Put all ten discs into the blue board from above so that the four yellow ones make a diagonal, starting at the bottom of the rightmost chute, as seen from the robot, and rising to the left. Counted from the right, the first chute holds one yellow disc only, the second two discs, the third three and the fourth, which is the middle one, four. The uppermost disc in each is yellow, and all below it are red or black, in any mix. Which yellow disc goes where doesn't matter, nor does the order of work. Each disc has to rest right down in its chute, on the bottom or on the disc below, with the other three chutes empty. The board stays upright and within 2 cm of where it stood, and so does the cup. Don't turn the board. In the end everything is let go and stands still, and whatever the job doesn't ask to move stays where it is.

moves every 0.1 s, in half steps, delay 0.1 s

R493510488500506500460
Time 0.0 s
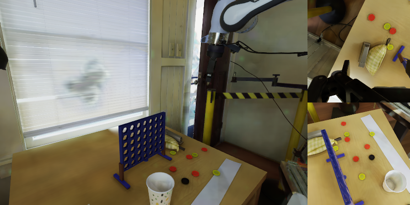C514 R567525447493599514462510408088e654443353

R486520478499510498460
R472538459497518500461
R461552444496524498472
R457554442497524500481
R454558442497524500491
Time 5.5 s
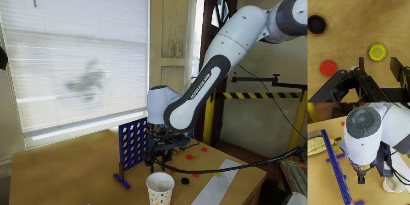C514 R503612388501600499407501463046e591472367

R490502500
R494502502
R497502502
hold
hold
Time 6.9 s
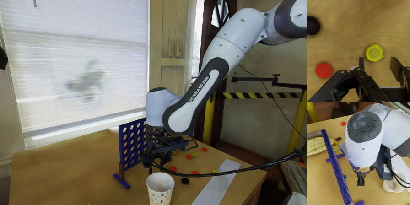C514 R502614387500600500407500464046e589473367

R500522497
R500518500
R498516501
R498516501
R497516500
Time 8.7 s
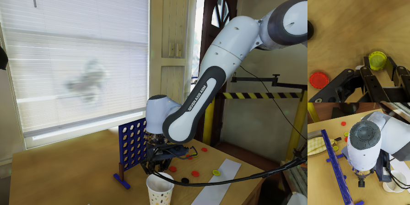C514 R502621387500600500407500464031e587477367

R503476500500500500469
R513448500503494500469
R523422498507486502490
R543396498518478507490
R565380497530470510490
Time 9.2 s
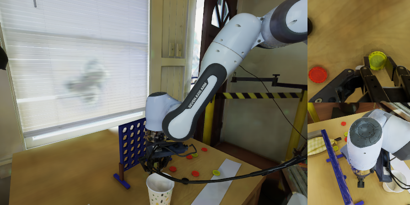C514 R501616388498600502407499463031e589474366

R582374496539470516490
R594374492542474519490
R598378492541478522490
R600380493541480525490
R594384500537484527490
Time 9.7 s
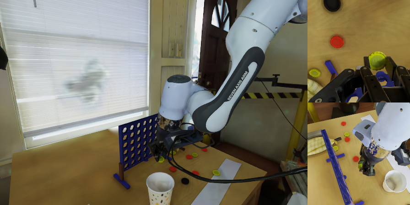C514 R507596390485595527415501448031e602459356

R590386503536484528490
R577388513534486529490
R564388522534486529490
R549388536535488531490
R537388547538490531490
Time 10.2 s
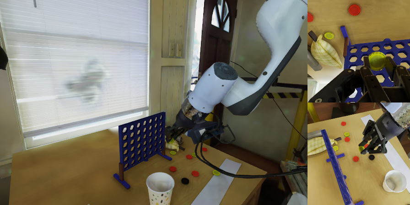C514 R517576395464580549420501440031e621448353

R523392555539490533490
R513396560539490533490
R502404566541488535490
R493412570541488535490
R484424572538490534490
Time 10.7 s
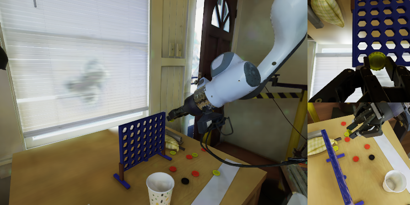C514 R516558407446555564424500435031e633445356

R480438570534490532490
R482452556528492524490
R477472550527492523490
R473486545526492521490
R471498539524492519490
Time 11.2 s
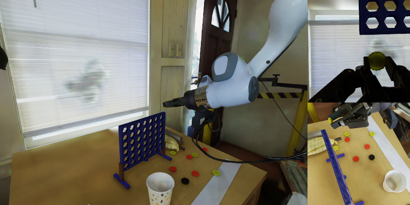C514 R512547419435530570427499432031e633445357

R474504532519494516490
R478512524516494511490
R482516516513494508490
R484518512510494507490
R487518510509494506490
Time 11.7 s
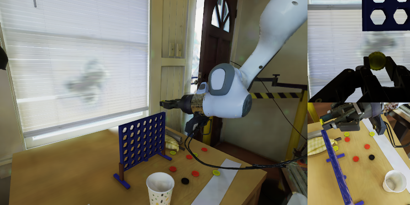C514 R509548424432517571428500431031e625447355

R491516512506496505490
R493514510505496504490
R495514506502496503490
R494508502
R494502499
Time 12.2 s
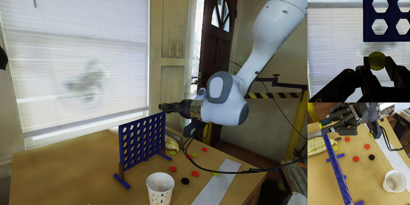C514 R508552426431514571428500430031e621449359

R496496501
R496494498
R496494498504496502490
R496494498
hold
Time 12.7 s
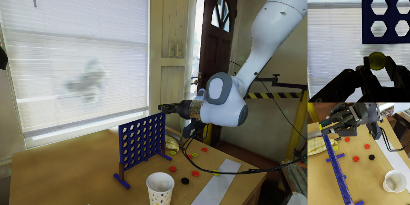C514 R507552426430513571429499430031e621449361

hold
hold
hold
hold
R503500498
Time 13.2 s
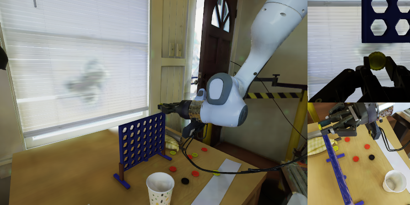C514 R507552426430512570429500429031e621449361

R504500499
R504500499
R504500499
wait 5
R500500500
R497504500500498500490
R497512500
R498518501
R498520501
R498524501
R496526501
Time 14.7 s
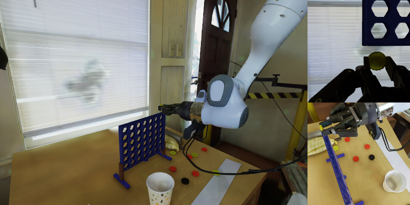C514 R507553425429512569430501428031e620450362

R496528501
R497524502
R497518502
R497512502
R497512502
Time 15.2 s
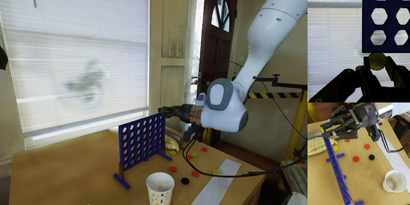C514 R507556425429511569430501428031e619451364

R497512502
R497512502
R497512502
R497512502
R497512502
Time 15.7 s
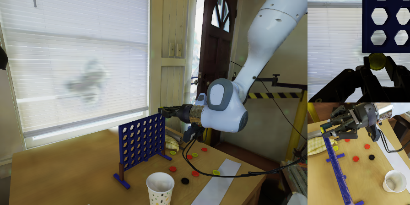C514 R507556425429511569430501428031e619451365

R496508501
R493498500
R494496499
R497496500
R499496498
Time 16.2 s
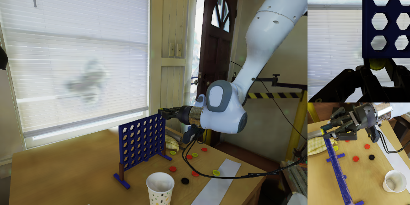C514 R507558426429512570430501429031e618451365

hold
hold
hold
hold
hold
hold
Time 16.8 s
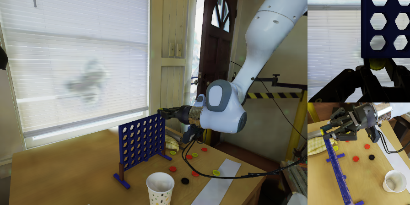C514 R507558426429512569430500428031e618451365

hold
R502496499500500500515
R502496499500500500515
R503496500500500500515
R503496500500500500509
R504486499
